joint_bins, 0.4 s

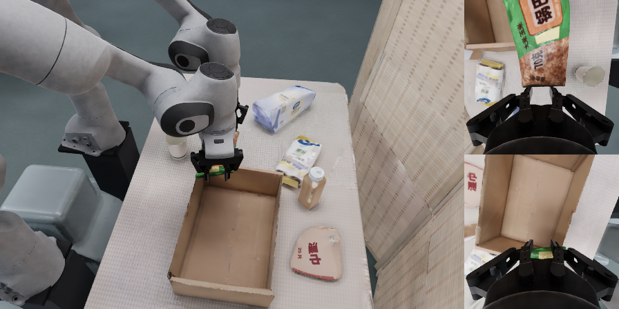R joints 14 7 16 -129 -5 133 65, 457 5 168, -2 -4 -100, -97 -23 3, 40. L joints 1 -5 -8 -145 0 141 46, 457 200 168, 3 0 -100, -99 13 -3, 40. Camera 562 -532 884, -8 65 -76, 99 12 0

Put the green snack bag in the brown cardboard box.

119 118 119 116 132 131 111 120 119 137 118 138 129 127 110 121
